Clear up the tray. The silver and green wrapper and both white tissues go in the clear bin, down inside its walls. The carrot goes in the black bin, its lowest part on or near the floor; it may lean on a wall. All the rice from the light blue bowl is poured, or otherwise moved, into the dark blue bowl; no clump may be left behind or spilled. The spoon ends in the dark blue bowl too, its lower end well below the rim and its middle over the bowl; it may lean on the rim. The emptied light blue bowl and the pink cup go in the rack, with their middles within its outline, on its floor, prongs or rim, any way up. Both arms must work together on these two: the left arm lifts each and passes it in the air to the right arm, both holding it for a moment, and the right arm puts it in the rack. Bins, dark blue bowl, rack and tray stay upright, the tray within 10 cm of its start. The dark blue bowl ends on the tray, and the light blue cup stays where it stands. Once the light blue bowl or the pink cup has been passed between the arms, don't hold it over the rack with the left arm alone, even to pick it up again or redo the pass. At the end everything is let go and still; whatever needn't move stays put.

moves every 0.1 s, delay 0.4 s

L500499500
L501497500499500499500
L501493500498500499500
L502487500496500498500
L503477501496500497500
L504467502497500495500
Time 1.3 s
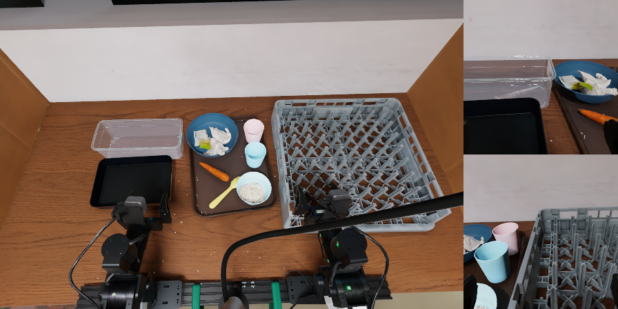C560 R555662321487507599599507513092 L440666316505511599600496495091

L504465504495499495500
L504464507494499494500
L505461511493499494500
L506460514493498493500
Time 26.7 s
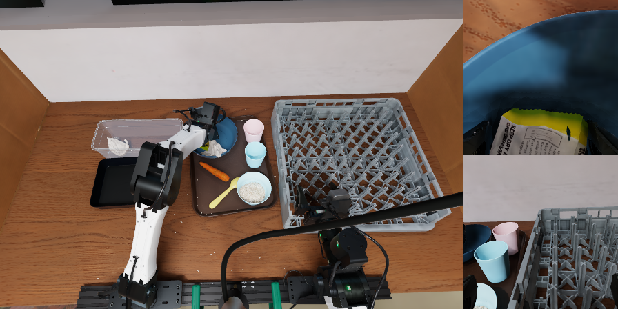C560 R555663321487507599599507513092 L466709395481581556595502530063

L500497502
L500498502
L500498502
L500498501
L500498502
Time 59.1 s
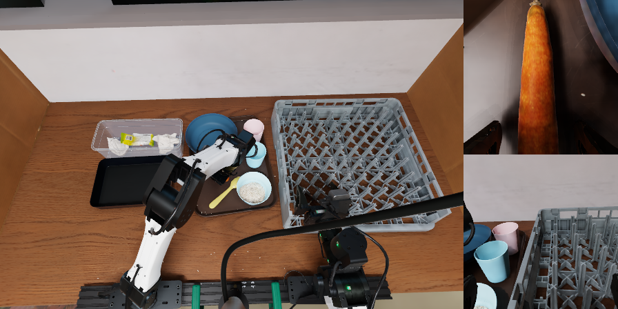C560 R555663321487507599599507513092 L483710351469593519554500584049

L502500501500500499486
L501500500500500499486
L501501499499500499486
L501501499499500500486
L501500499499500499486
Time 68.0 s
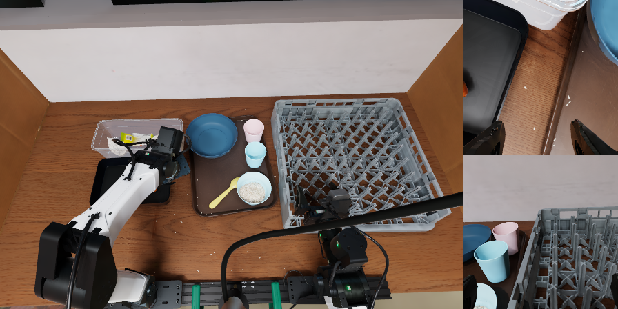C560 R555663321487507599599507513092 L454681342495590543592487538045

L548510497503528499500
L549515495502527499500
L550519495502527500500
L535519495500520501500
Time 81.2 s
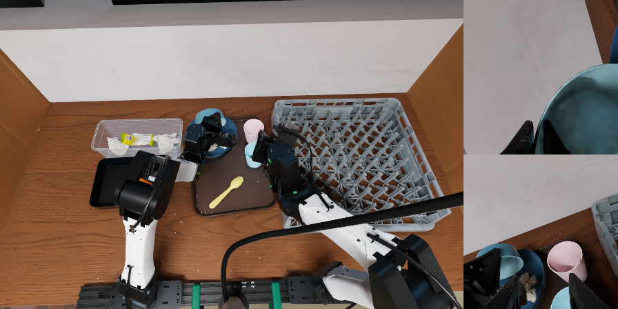C560 R522653358487527595590543500033 L485678395530512595471596498006

R497494502 L500480500504499497495
R499498501 L500482500503499497495
L500489500
L500496500
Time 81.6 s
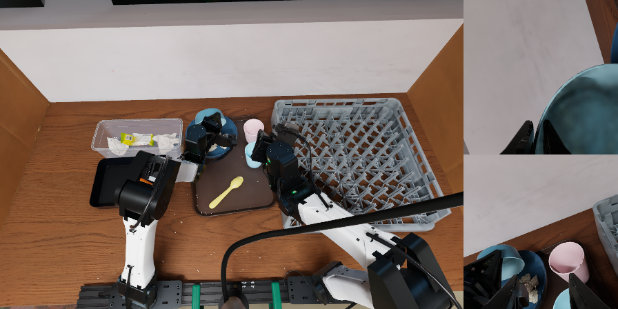C560 R522652358487526596590544500033 L485677395529511595470595498006

hold
hold
hold
hold
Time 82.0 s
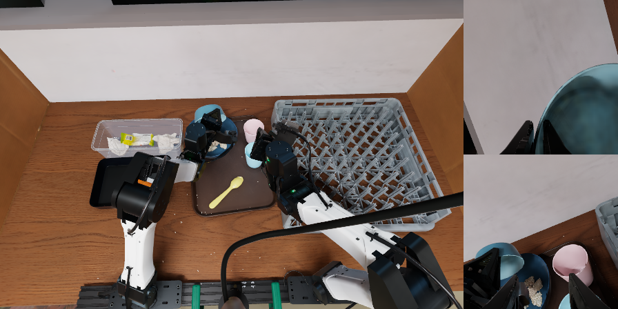C560 R521652359487525596589546500033 L485672395528507596471596502006

R498502500 L500497497495499494495
R495503501 L500493494490497488495
R494503502 L500487492487496483495
R494502502 L499483491487495480495
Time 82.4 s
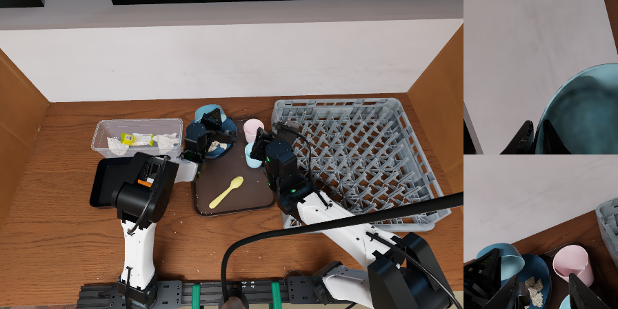C560 R521651359487525596589546500033 L485672395528507596472596501006

R494500502 L498484492486494478495
R494499503 L498488492485493478495
R494499503 L499488492485493477495
R494499503 L499485493486493477495
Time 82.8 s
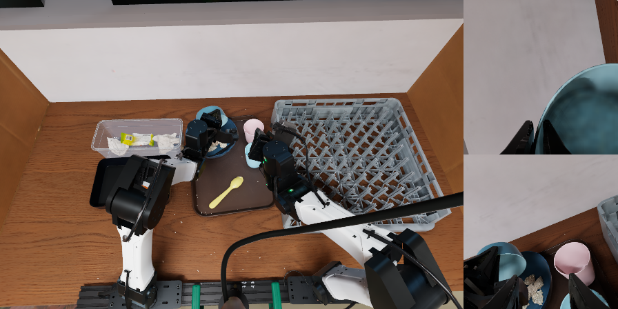C560 R519653359487526596589545500033 L485670393527515595482598490006

R494499502 L500481494487493476495
R494499503 L501478496488493476495
R494499503 L502474497488493476495
R494499503 L503472498488494475495
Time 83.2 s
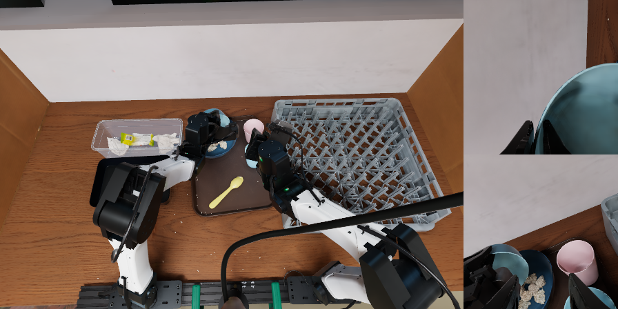C560 R517654360487527595589545500033 L484668389525527593503596472006

R494499502 L504471498489494475495
R494499503 L505472498489494475495
R494499503 L504474497488495475495
R494500503 L504474497488495475495
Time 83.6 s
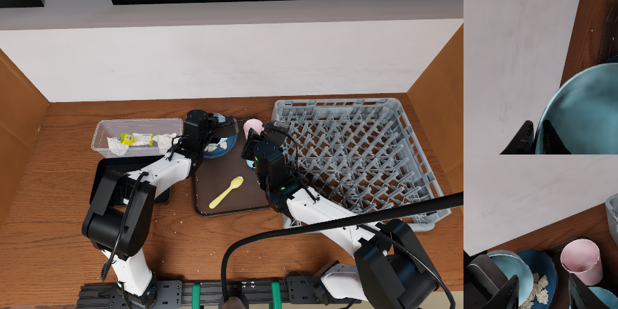C560 R515654360487527595589545500033 L483666385523538590526586457006

R494500502 L505473498489496476495
R495499502 L504474499490496478495
R496499502 L502477501492496480495
R497499502 L501479501493497482495
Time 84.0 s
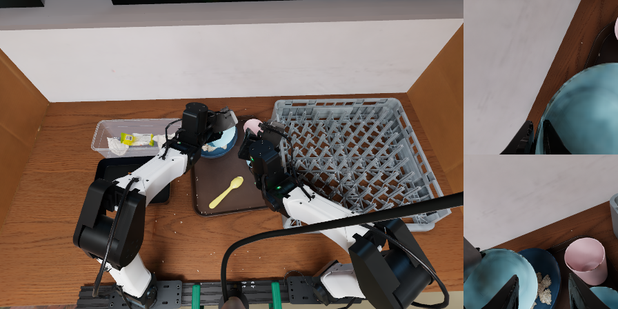C560 R513655361487527595589545500033 L484662382525546585547571448006

R497499502 L501480501493497484495
R496499502 L501480500493498484495
R497498502 L502480502495498486495
R498498501 L501482503498499490495
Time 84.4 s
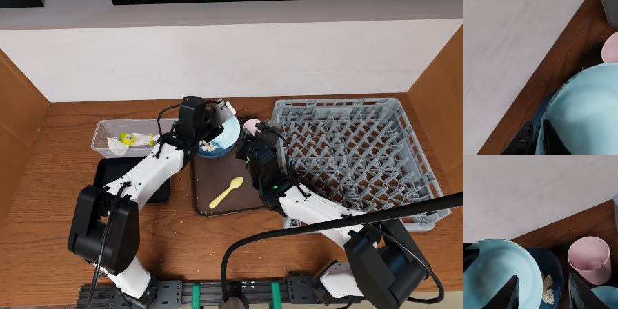C560 R511656361487527596589545500033 L485658379530550581562554443006

R500498501 L501485504500500494495
R500498501 L500487505501501496495
R500498501 L500488505501501497495
L500488505502501498495
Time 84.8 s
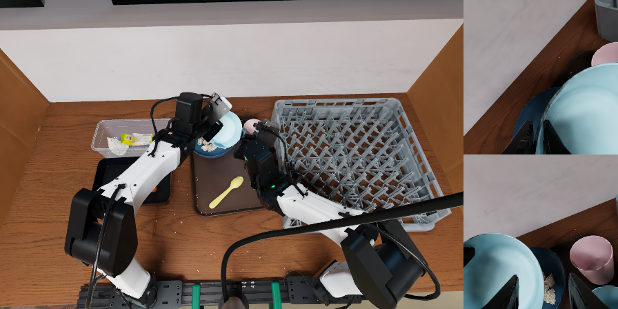C560 R510656362487527596589545500033 L485656378533553578571541442006

L500491504
L500496502
L500498501
hold
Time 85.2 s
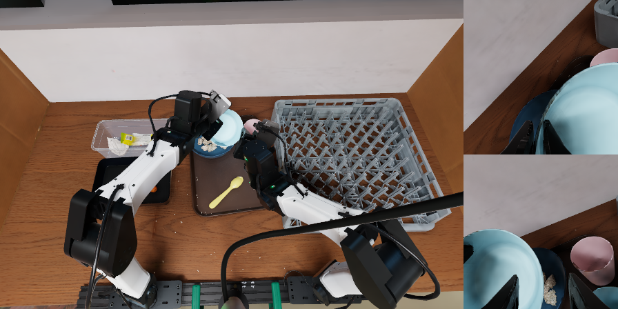C560 R510656362487526596589545500033 L485654378535552578572538442006

hold
hold
R496507510502500499500
R492512517503500498500
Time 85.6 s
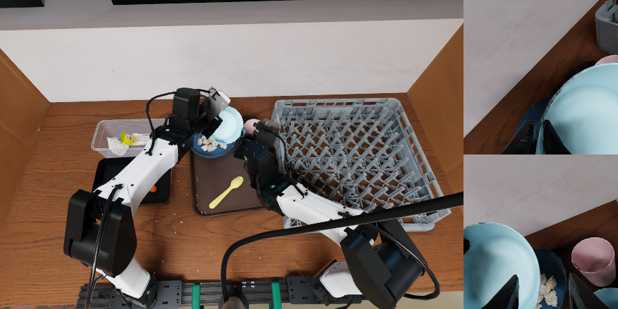C560 R510655362487526596589545500033 L485652379536551578572538442006

R492518520501500496500
R497513513500500496500
R499506512501500496500
R498503512502500497500
R498505512501500496500
